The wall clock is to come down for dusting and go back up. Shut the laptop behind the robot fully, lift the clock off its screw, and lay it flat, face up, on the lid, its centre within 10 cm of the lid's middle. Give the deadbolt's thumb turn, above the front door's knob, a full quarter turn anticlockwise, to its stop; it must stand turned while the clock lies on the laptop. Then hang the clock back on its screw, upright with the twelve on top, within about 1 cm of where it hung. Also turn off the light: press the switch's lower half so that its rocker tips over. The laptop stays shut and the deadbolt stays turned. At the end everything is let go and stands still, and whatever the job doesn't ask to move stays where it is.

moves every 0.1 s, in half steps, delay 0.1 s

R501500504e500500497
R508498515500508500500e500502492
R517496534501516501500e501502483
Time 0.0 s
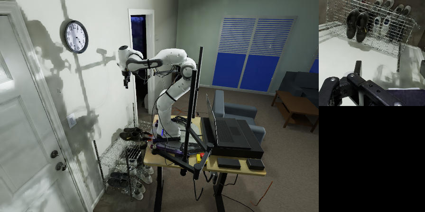C530 R430643579495596528494528404088e551588538

R531492556503526503500e500504470
R545488578504538504500e500506457
R563484594505548506500e499510445
R580482608508558506500e495512435
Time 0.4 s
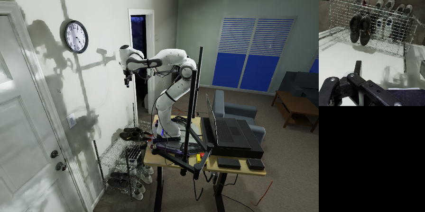C530 R435642588498596529480528406088e550589534

R601478616510566505500e490514423
R622478622510574505500e484516415
R642476620512580505500e475518409
R661474614512586505500e464520403
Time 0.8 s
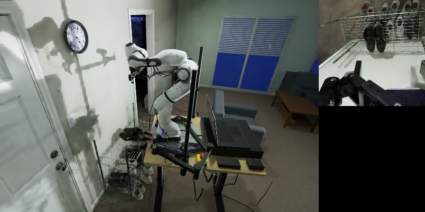C530 R449639605505595531449529419088e547590523

R678474604514592504500e453522400
R693474590515596502500e439522399
R707474573517600501500e426524400
R718474552517604501500e413524403
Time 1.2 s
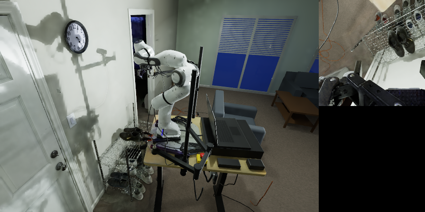C530 R472636620514594531421530446088e541592512

R725472530518606500500e399526408
R728472506519606497500e386526417
R728472482519606497500e374526428
R722474457519608494500e366526440
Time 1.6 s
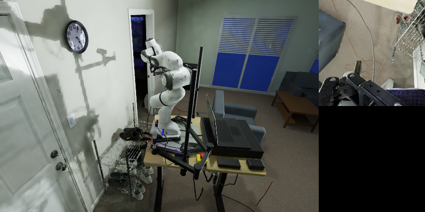C530 R505632626527592527405530495088e527595500

R713476436517608492500e360526454
R700476415516606491500e356526471
R684478400516602491500e355524485
R668478385515600490500e356524498
